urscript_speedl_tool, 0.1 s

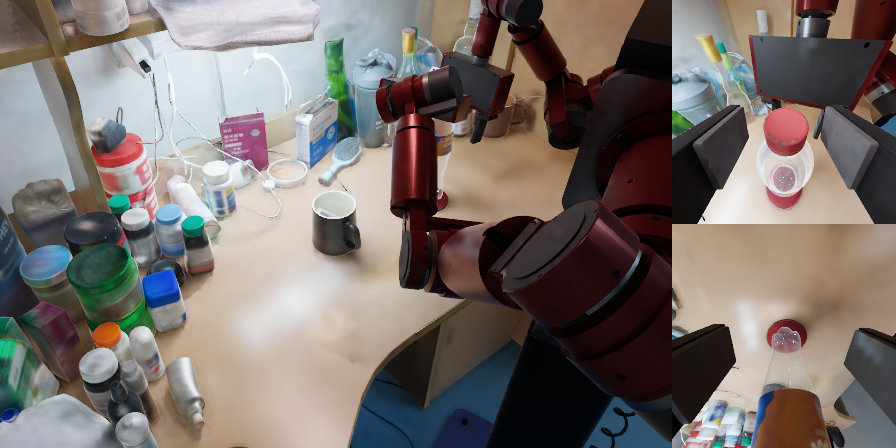R 273 649 1043, -13 98 -14, 66 -2 -75, 77. L 206 536 979, 45 39 80, 87 0 -49, 56. Camera 798, 0 66 75, 100 0 0

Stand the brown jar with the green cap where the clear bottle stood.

speedl(in_tool([0.000, 0.000, 0.000, 0.00, 0.00, 0.00]), a=5) # right
rq_move(5) # right
speedl(in_tool([-0.014, -0.033, -0.165, 0.18, -0.16, -0.17]), a=5) # left
rq_move(72) # left
